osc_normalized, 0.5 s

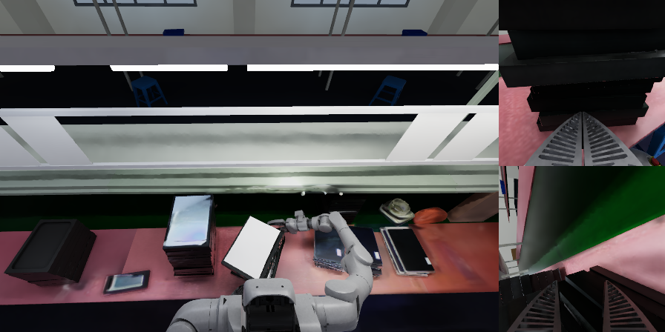R 520 -109 138, 20 81 -55, -26 -50 -83, 66. L 201 66 81, 78 -41 -48, -47 -88 -1, 0. Camera -83 55 1399, 66 -2 -75, -2 -100 1

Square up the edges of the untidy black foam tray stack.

[-0.160, -0.191, 0.213, 0.077, -0.116, 0.045, -0.14, 0.016, 0.081, 0.383, -0.108, -0.191, 0.003, 1.00]
